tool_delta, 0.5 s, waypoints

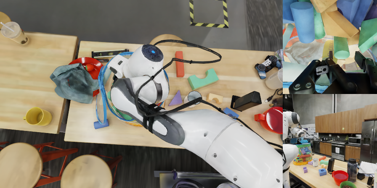R -115 774 212, -44 89 -12, 17 -4 -98, 53. Camera 992, 0 97 26, 100 0 0

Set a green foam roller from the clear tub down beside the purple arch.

R499499538500500500499
